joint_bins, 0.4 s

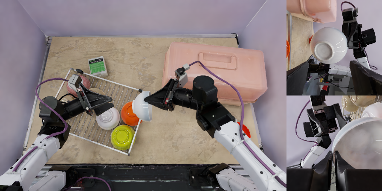R joints 25 75 52 1 -41 76, 276 -29 270, 37 88 -29, -13 -26 -96, 4. L joints -4 71 27 39 56 -82, 279 120 235, 49 -87 -7, -1 -8 100, 72. Camera 79 -16 847, 34 1 -94, 0 -100 -1

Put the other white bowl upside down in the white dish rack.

134 132 119 156 133 142 0 121 137 121 158 121 109 207
